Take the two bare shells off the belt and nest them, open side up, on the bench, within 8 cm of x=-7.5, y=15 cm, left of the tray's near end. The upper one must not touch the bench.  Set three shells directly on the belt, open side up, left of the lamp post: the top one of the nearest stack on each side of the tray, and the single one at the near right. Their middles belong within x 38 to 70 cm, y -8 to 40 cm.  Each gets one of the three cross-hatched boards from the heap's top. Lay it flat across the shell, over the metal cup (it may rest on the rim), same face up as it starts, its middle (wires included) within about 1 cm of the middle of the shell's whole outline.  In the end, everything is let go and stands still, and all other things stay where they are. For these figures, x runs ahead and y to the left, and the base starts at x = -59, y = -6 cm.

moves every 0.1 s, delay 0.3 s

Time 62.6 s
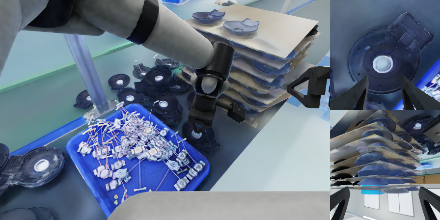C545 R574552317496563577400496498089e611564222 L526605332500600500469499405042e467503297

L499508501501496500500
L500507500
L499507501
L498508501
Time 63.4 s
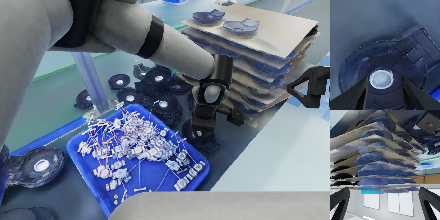C545 R574552317496563577400496498089e611564222 L528611331501600499478499402042e468509301

L497504501e498506502
L497505502
L497504501501499501475
L498500501501500500475
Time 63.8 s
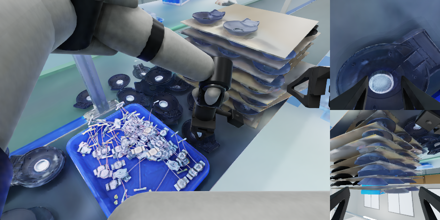C545 R574552317496563577400496498089e611564222 L528613331501600499478499402042e468511301

L498500501501500500487
L499500501501500501487
L498500502501499501487
L498500501
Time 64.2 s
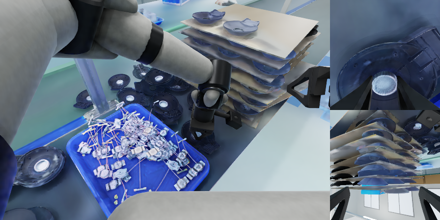C545 R574552317496563577400496498089e611564222 L527614331500600499478499402031e468512302

hold
hold
hold
hold
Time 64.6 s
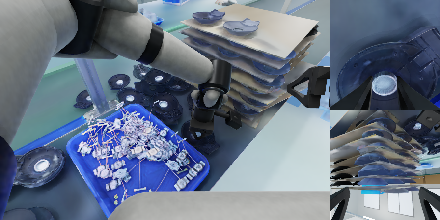C545 R574552317496563577400496498089e611564222 L527614331500600500478500402031e468511301

L507486497500500500504
L514472493
L504456494
L485451495500499500500
L467467499500497500500
L464484502500496500500
